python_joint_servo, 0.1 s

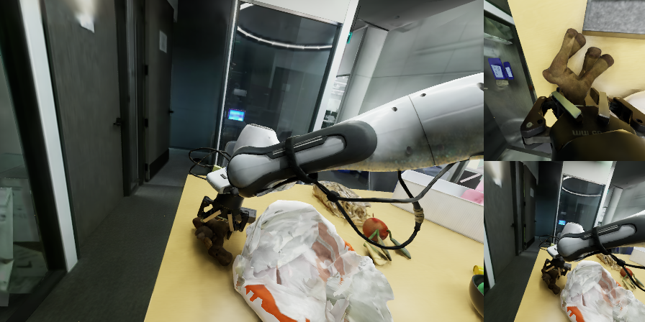R joints 25 43 16 -84 -3 134 -134, 579 488 34, 2 21 -98, -13 -97 -21, 76. Camera 97 518 444, 93 -14 -33, -9 -98 16
arm.servo_j([0.438, 0.743, 0.284, -1.471, -0.056, 2.345, -2.343])
arm.gripper.move(0.076)

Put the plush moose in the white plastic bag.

arm.servo_j([0.447, 0.753, 0.279, -1.462, -0.064, 2.349, -2.334])
arm.gripper.move(0.072)
